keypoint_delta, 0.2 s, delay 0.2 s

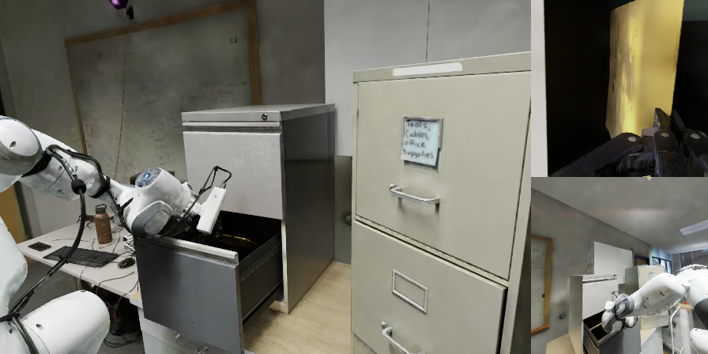R -167 440 1072, 42 71 56, -36 70 -62, 4. Camera 735, -1 23 97, 100 5 0

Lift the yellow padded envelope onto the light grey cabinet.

R499501500509485512491517483
